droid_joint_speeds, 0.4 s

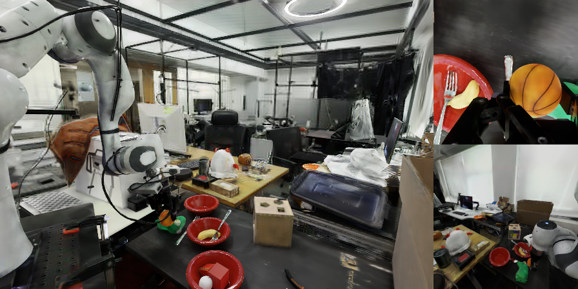R joints 46 46 -18 -134 4 179 0, 445 168 96, 11 -16 -98, -47 86 -20, 61. Camera 164 -563 564, 57 80 -21, 82 -58 1

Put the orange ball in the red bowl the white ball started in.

[-0.05, -0.02, -0.04, 0.38, -0.04, -0.39, -0.06, 0.76]
